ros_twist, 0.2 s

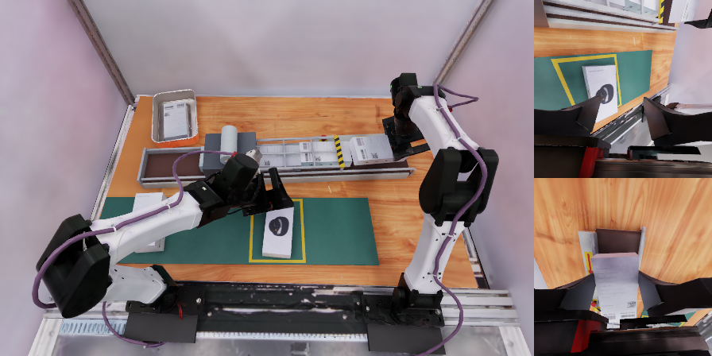R 450 -329 109, 19 -38 -91, -98 -17 -13, 79. L 232 21 128, 45 -59 -67, -7 -77 64, 86. Camera -111 20 855, 50 4 -86, 5 -100 -2

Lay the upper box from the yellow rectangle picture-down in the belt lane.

right_twist: {linear: {x: 0.038, y: -0.025, z: -0.034}, angular: {x: -0.12, y: 0.18, z: -0.14}}
right_gripper: {position: 0.067}
left_twist: {linear: {x: -0.029, y: 0.017, z: -0.016}, angular: {x: 0.19, y: -0.04, z: -0.01}}
left_gripper: {position: 0.086}
